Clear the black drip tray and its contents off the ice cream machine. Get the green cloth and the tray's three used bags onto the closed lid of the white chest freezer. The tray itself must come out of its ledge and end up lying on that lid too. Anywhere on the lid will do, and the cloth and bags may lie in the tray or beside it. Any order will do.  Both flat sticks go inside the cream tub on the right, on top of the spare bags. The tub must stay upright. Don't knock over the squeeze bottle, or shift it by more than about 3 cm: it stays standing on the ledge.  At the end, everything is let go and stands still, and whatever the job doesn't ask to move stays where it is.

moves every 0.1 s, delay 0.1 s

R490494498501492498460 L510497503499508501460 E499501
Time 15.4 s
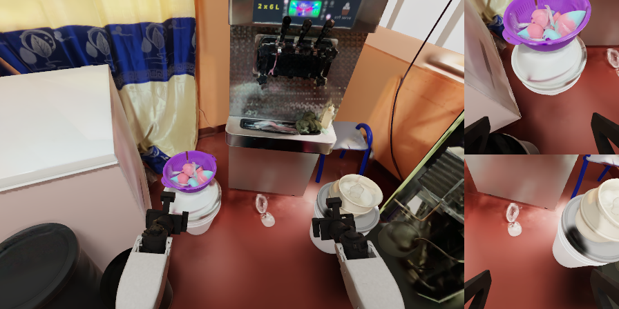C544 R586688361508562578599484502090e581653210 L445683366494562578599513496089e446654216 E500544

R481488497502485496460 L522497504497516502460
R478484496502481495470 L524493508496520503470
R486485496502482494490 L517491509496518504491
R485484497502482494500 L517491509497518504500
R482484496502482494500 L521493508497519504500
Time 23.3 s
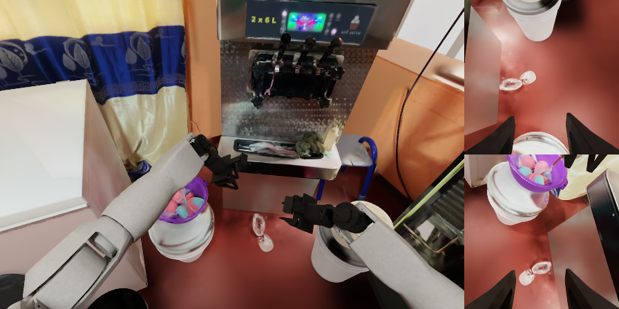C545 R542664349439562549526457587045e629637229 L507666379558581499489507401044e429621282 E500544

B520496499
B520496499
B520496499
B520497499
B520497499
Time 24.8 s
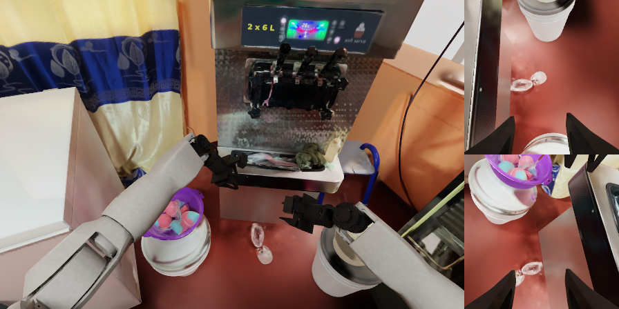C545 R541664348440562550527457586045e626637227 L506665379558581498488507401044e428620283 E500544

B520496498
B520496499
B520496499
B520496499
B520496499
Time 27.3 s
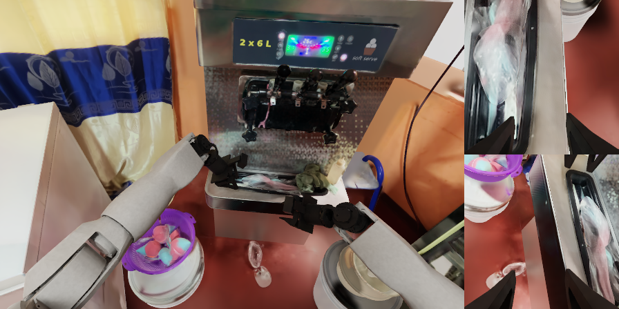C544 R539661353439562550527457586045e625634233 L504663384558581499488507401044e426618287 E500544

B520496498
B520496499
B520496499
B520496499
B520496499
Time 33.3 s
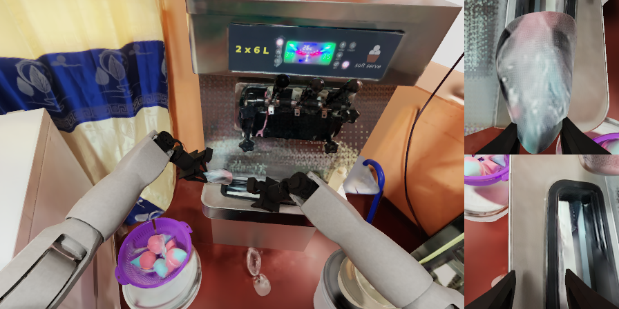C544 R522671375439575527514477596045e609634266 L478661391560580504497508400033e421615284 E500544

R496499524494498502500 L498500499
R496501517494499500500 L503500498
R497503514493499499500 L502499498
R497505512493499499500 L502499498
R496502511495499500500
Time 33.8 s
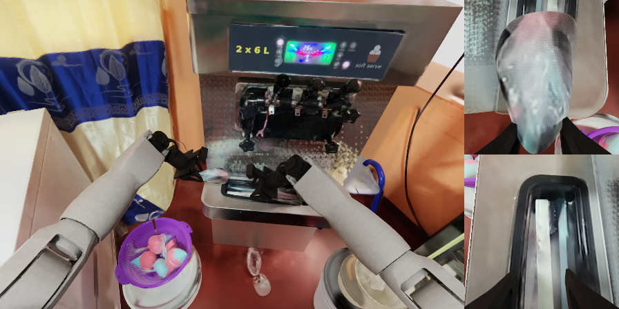C544 R522673384440578516512489599045e602630278 L478662390560580504497507400032e420615284 E500544

R497501509496500498500
R498503506495500497500
R497505504494500496500
R498505505494500496500
R498503505494500496500
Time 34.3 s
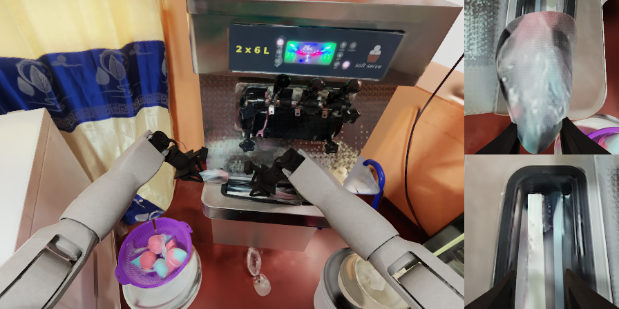C544 R522676386444582509512498599045e598626283 L478661390560580504497507400032e420615284 E500544

R497500504497500498500
R497498503
R498499501
hold
hold
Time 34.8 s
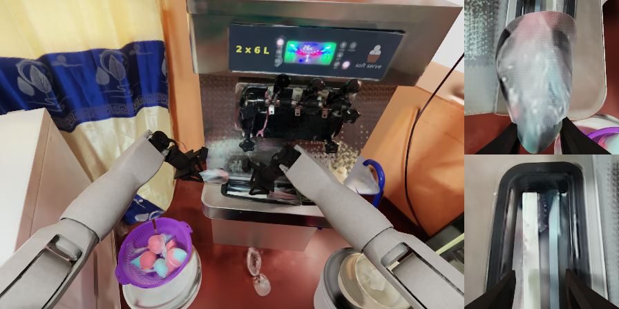C544 R521676388445583507512500599045e595624286 L478661390560580504497507400032e420615284 E500544

R497502499499500500500
R496504499498500499500
R496505500
R495505500498499499500
R496504501498500500500
R496503501
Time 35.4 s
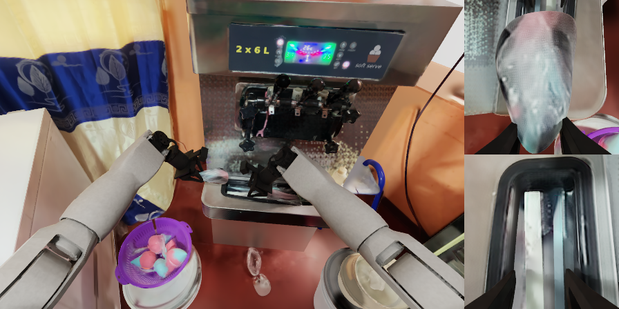C544 R520679387446584504512503599045e593624287 L478661390560580504497507400032e420615284 E500544

R498504501
R499506500
R500506500
R499505500
R499505500
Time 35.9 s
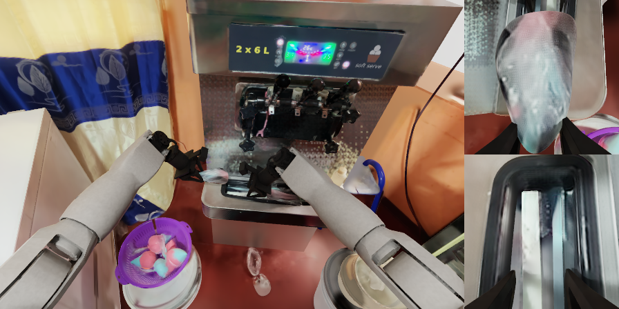C544 R519680387446584503512504599045e592624288 L478661390560580504497507400032e420615284 E500544

R499506499
R499506499
R500500500
hold
hold
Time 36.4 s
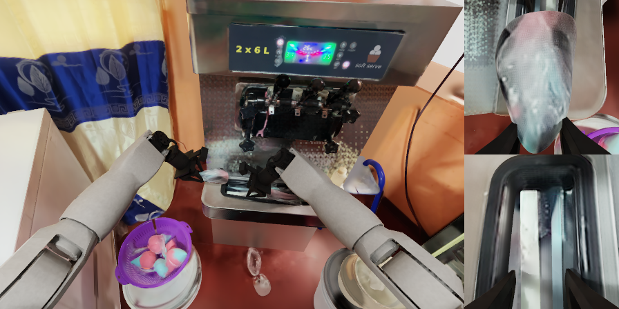C544 R519681388446584504512504599045e591624288 L478661390560580504497507400032e420615284 E500544

hold
R500501500500500500495
R500502500500500500495
R500501500500500500495
R500501500500500500495
R500501501500500500495
R500500500500500500495
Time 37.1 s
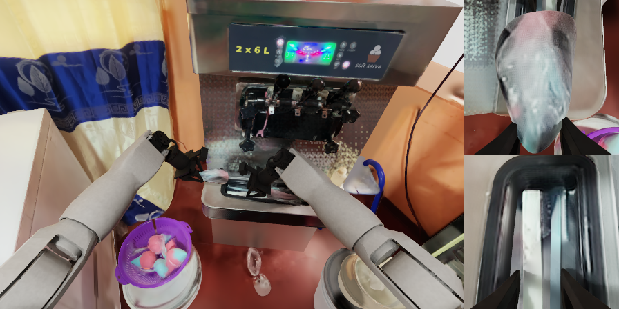C544 R519681387445584503512504599035e591624288 L478661390560580504497507400032e420615284 E500544

R500500500500500500495
R500500500500500500495
R500500500500500500495
R500500500500500500495
R500500500500500500495
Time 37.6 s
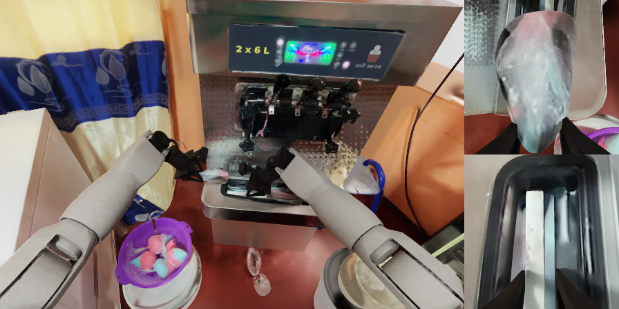C544 R519681387445584503512505599026e591624288 L478661390560580504497507400032e420615284 E500544

R500500500500500500495
R500500500500500500495
R501500500500500500495
R500500500500500500508
hold
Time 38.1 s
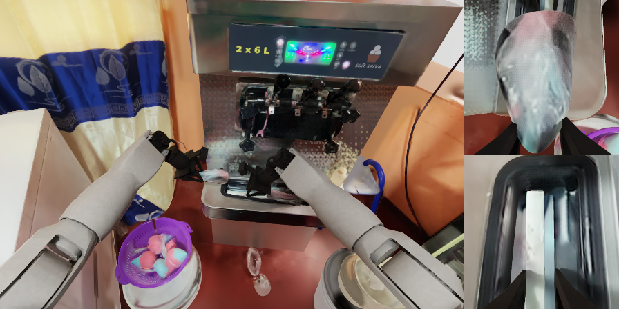C544 R519681387445584503512505599025e591624288 L478661390560580504497507400032e420615284 E500544

hold
R500492500502500499500
R499484501503500499500
R497478499507499500500
R499478499511499501500
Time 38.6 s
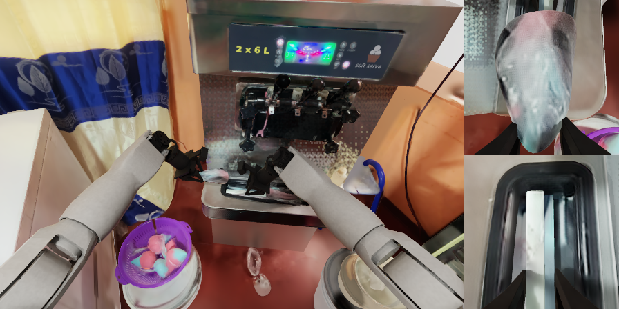C544 R517676388446584507512499599025e593625286 L478661390560580504497507400032e420615284 E500544

R499481497513499502500
R499484495514499503500
R499491494508499502500
R500497494
R501499497
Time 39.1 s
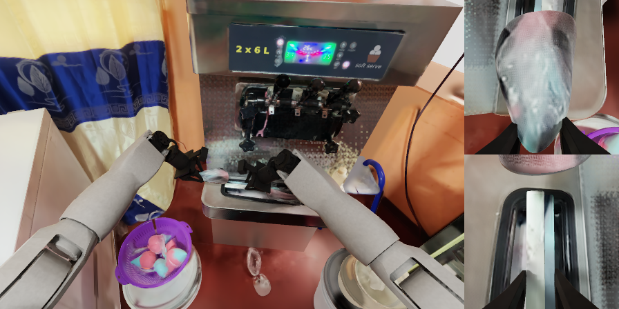C544 R518671387445580522512481598025e599628281 L478661390560580504497507400032e420615284 E500544

R499497499
R498497499
R499497500
R499498500
R499498500
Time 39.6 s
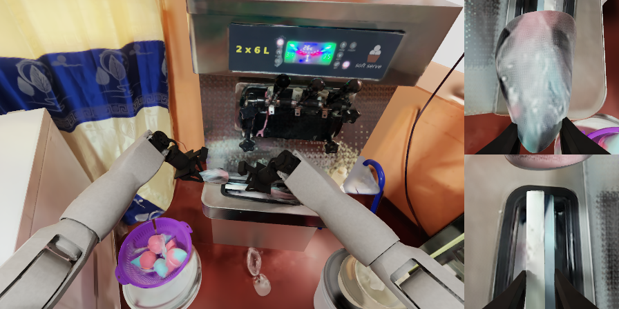C544 R517671387444580522511482598025e600629280 L478661390560580504497507400032e420615284 E500544

hold
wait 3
R499497489506501500500
R498494478511501500500
R499498466509502500500
R502509460503503500500
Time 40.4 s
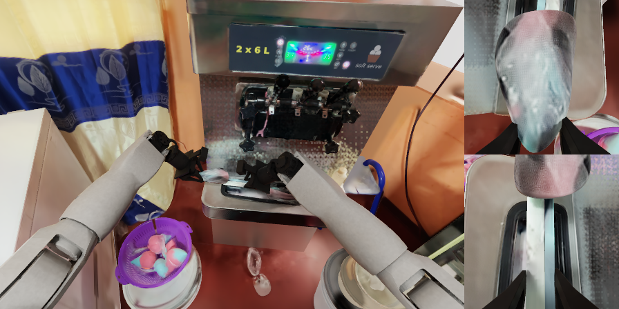C544 R516666382444577532513470595025e603631274 L478661390560580504497507400032e420615284 E500544

R501506460501504500500
R501501463501504501500
R502501464501504501500 L511502500
R503502465501504501500 L521504500500501501500
R505503463500504500500 L530505499500502501500
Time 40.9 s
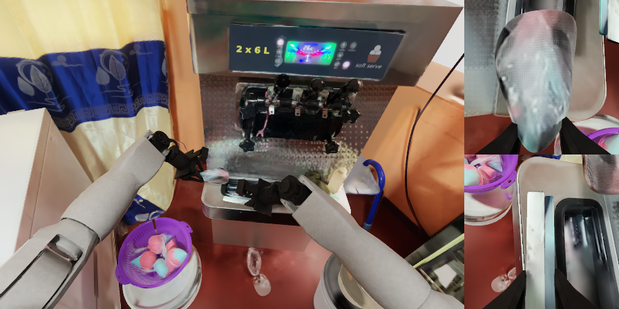C544 R516665365445575538521468593025e611638258 L480662390560580503496507400032e421615284 E500544

R508504462500505500500 L533505499501502501500
R515504466500506501500 L531503501501502500500
R521504469499506501500 L528503501
R527506473497508501500 L528503502500501501500
R529506476496509502500 L529504502
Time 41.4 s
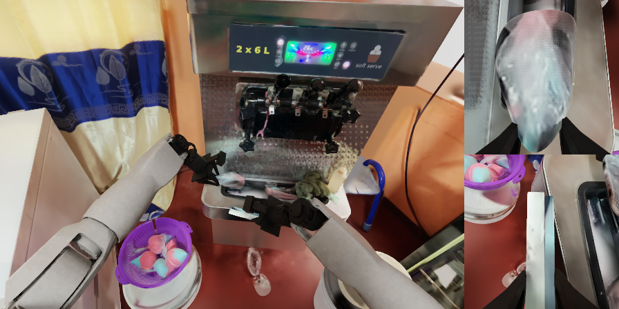C544 R524665350448574543531469590025e617641243 L495665389559581501492507401032e428617287 E500544

R531506481496509502500 L529506502500501502500
R531507482495508502500e506504467 L528508501501502501500
R533507486496508501500e505503469 L523510502
R533507487496508501500 L518513501
R527508486496506502500 L512514502
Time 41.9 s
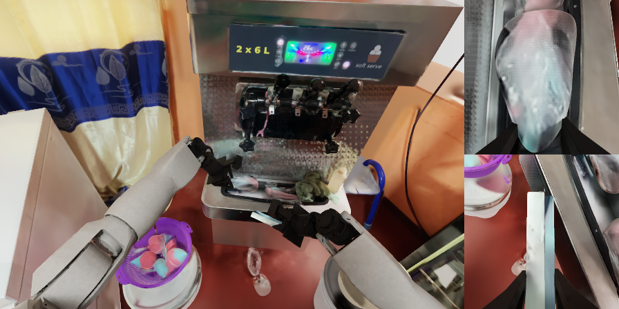C544 R540665345453575547546476585025e622641230 L507670389558581500491507401032e436619289 E500544

R524507489497505502500 L509513501
R523505493498505500500 L507511501
R511504494498503500500 L505506501
R508503495 L504505501
R509503496499502501500 L503505501
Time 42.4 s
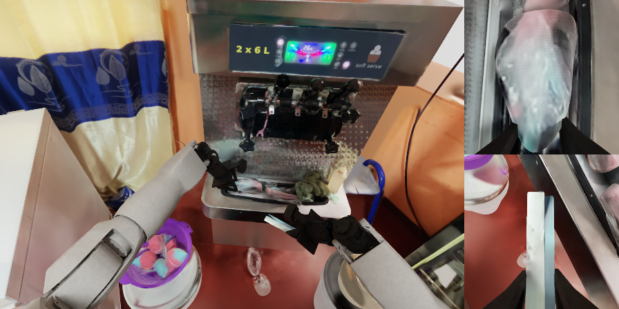C544 R549667342454575547552480583025e624641222 L509674390558581500491507401032e440619289 E500544

R511503496499503501500e496503488 L503506501
R510503496e494504489 L503506500
R506504495499502500500 L503505500
R503503495 L503505500
R505503496499502501500 L503505500
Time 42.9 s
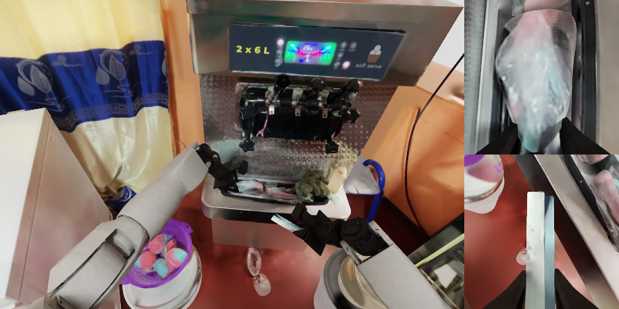C544 R554667342456575548555480581025e624641219 L510676390558581500491507401032e441620290 E500544

R507502497 L502505500
R503502497 L502503500
R499502497 L501502500
R499502498
R499502498
R499502498
hold
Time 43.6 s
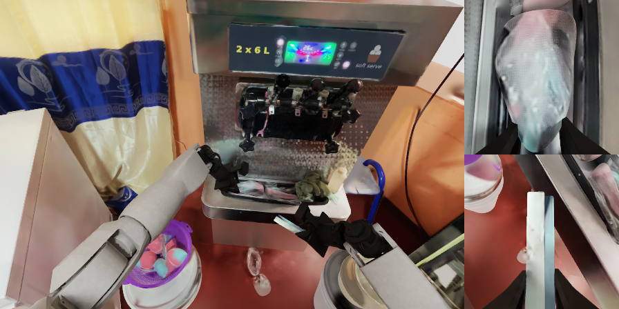C544 R556667341456576549556481580025e624641218 L511677390558582500491507401031e442620290 E500544

hold
hold
hold
R515501497499505501500 L500500500500500500515
R529502493498510502500 L500500500500500500515
R538505491498512502500 L500500500500500500510
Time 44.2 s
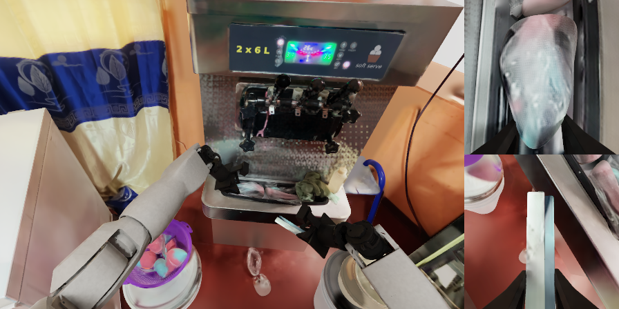C544 R561667341458575551562483577025e623641214 L511677390558582501491507401044e441620289 E500544

R534508488498511502500
R532507487498512502500 L495487500
R531506487498512503500 L491474500
R533506488498512503500 L494470495502499502500
R534506489498512503500 L494474492503498504500
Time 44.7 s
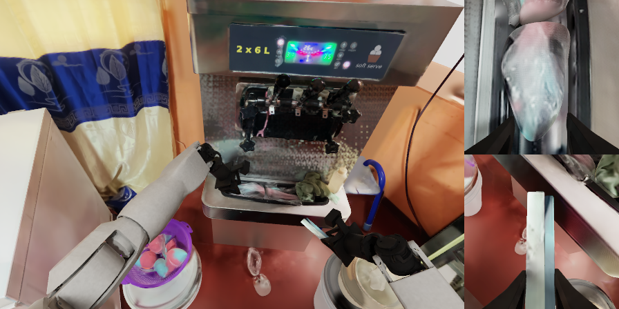C544 R579669336466575557577487563025e621642201 L511671388557582501490508401045e439620288 E500544

R534506489499512502500e483504478 L501484487505499505500
R533505490499511502500e482504480 L506496482505499506500
R531507489498512503500 L509502479505499507500
R533506490498512503500 L509501480505499506500
R534508490498512503500 L509497483506499506500
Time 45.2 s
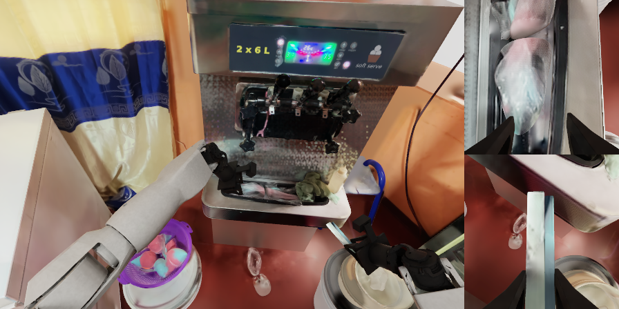C544 R596670332475575561589492546025e614643192 L515667380548587509490516402045e432622284 E500544

R534510490498513503500 L508497484506498506500
R534513491498513503500 L510498485506498507500
R532515491498513503500 L512499484506499507500
R532517492498514503500 L514499487504499508500
R532519493498514503500 L513498490503499509500
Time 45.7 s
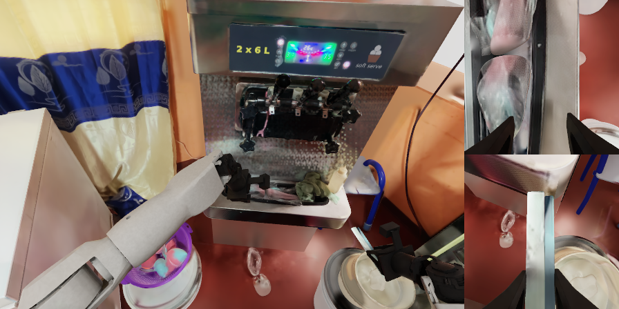C544 R614675329486576564597496525025e606645188 L520667372537591519490524403045e431623282 E500544

R529522494498512503500 L513498495501499510500
R528523495498511502500 L516494498499499510500
R528525496497511502500 L519492502499499510500
R526525498498510502500 L519493504499499510500
R524526499498510501500 L518495504499499510500
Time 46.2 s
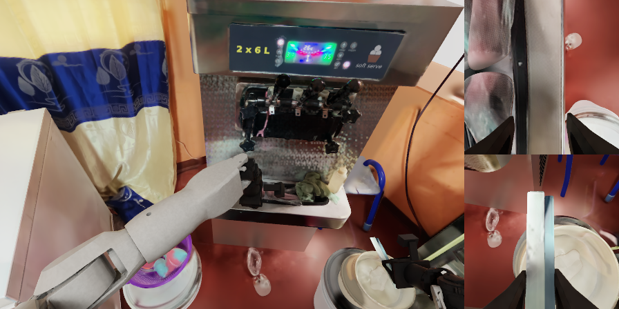C544 R628687326496578562600501506025e598647189 L527669370518597517487520403045e437620287 E500544

R523527499498510501500 L518496504499498511500
R520529501497510502500 L518496505499498511500e531492517
R519531502498509501500 L518497506498499510500e533492515
R517528503498508501500 L517500507497499507500
R514524501498507501500 L513502505496499505500
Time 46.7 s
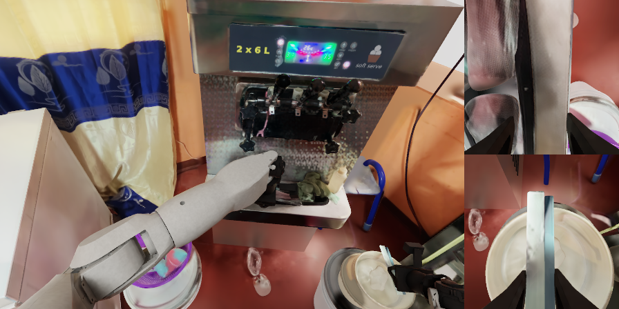C544 R638702325505581559599502490025e592650194 L534671371500599513486513402045e449616295 E500544

R512519501499506501500 L508500507498499504500
R507510502500504501500 L505498505
R505509502500503500500 L503500505499500501500
R506510502499503500500 L501502504498500501500
R507509502499503500500 L501502503497499501500
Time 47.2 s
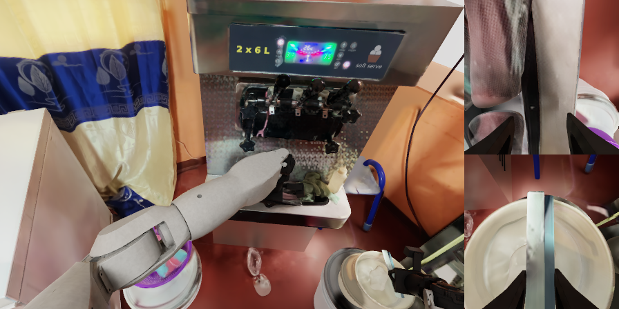C544 R642709325508582557599502483025e590651198 L536672373495599510486509401045e456614298 E500544

R506508501 L504500502
R505506501500502500500 L505499502498500500500
R505507501500503500500 L504500502
R505506501 L502500503498500501500
R504506502500502501500 L503500502
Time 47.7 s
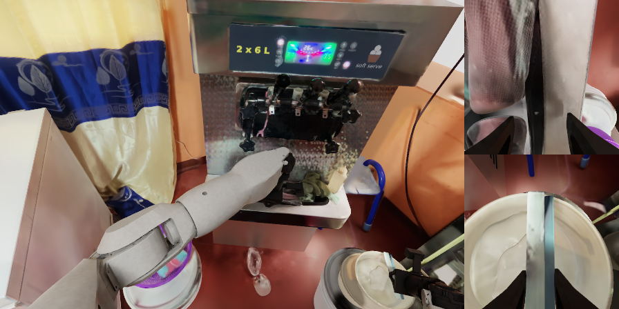C544 R644712325510582556598502479025e589652200 L537674374494600507487506401045e459613299 E500544

R503504501 L503498501
R503501501 L502497501
L501498501
L501498500
L501497500
L501498501
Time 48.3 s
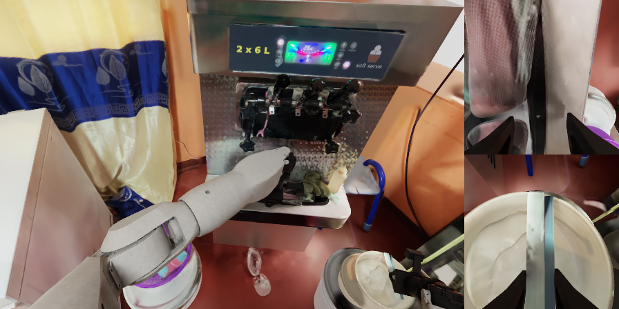C544 R645713325510583555598503478025e588652201 L538674374494600506487505401045e461613299 E500544

L500499501
hold
hold
hold
L500503500500500500485
L500506501500500500485
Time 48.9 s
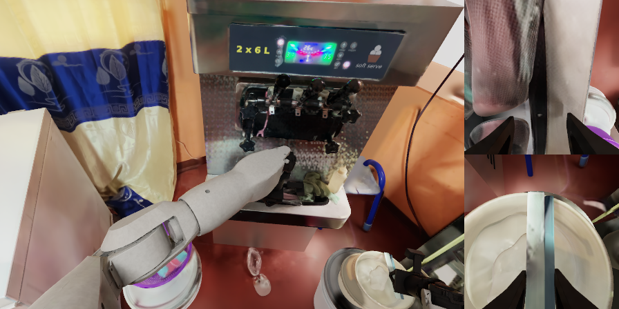C544 R645713325510583555598503478025e588652202 L538674375494600506487505401039e461613299 E500544

L500505501500500500492
L501505501
L501507500
L500508500
L500508499
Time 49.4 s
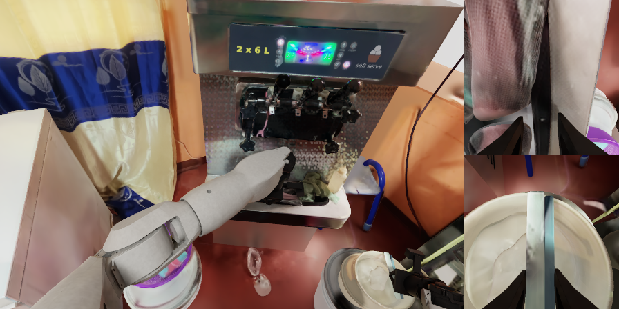C544 R645713325510583555598503478025e588652202 L538676375493600506486505401030e462613299 E500544

L500507500
L500508500
L500509499
L499511499
L500500500
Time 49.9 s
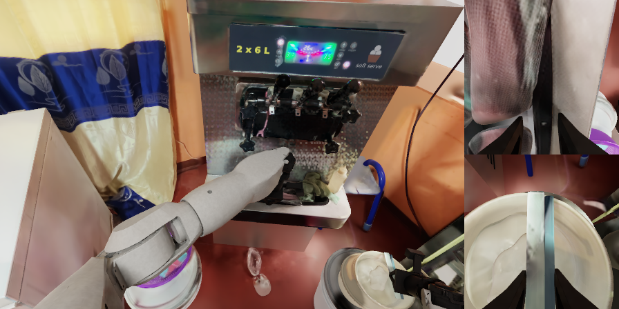C544 R645713325510583555598503478025e588652202 L538676376494600506487505401030e462613299 E500544

hold
hold
L499502500
L499502500
R498506497 L499502500500500500469
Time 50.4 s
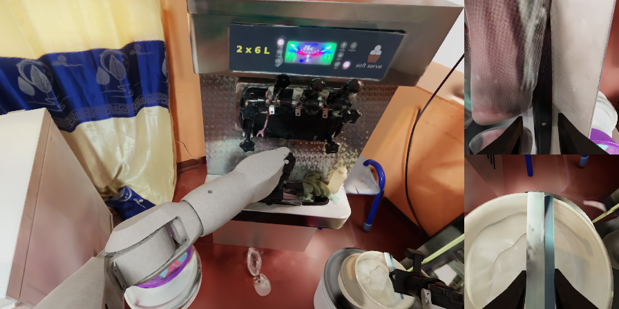C544 R645713325510583555598503478025e588652201 L538676376494600506486505401030e462613299 E500544

R497511494 L500501500500500500469
R497515493 L500501500500500500483
R497515494 L499501499499500500487
R499515495 L499501499499500500487
R499514497 L499501499499499500487
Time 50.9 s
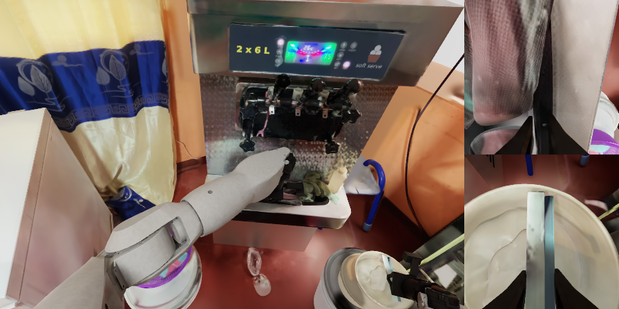C544 R645718324510582556597503478025e587652202 L538676376494600507486506401013e462613299 E500544

R500514498 L500493499
R499513499 L499485500
R499508500 L500481500
R498504500 L501480498
R498501500 L501482498
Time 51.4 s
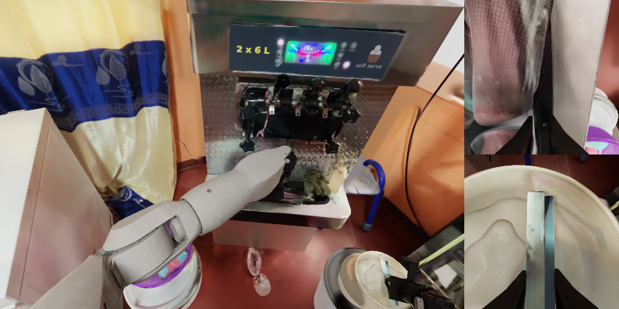C544 R645723323510582556597503478025e587652202 L538672376494600507486506401013e461612300 E500544

L501488498
L501490499
L501490499
L501488499
L501487499
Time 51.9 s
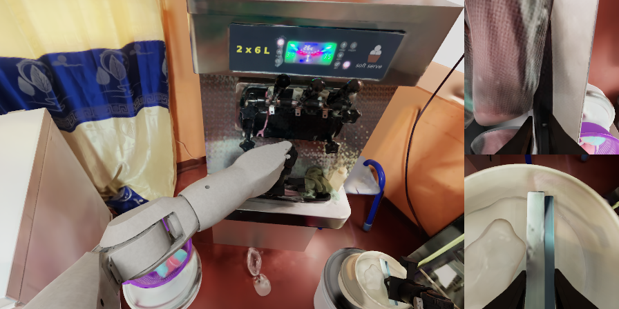C544 R645723323510582556597503478025e587652202 L538669374493600504486503401013e460610301 E500544

L502487503e494490507
L501488505e495490507
L500488508
L500491509
L501494506
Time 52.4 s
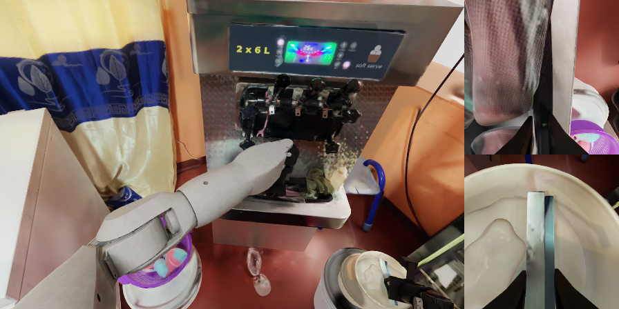C544 R645723323510582556597503478025e587652202 L538667373494600503486502401013e459608302 E500544

L501494506
L501495505
L501496504
L500498502
hold
